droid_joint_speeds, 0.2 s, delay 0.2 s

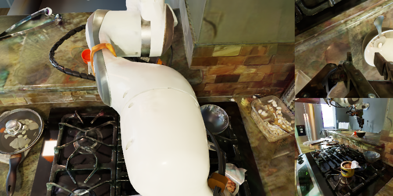R joints -14 21 17 -81 -3 122 26, 758 6 303, 32 7 -94, 38 90 19, 42. Camera 150 -3 873, 61 -1 -79, -3 -100 -1

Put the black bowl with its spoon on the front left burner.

[0.00, 0.00, 0.00, -0.01, -0.01, 0.03, 0.00, 0.52]
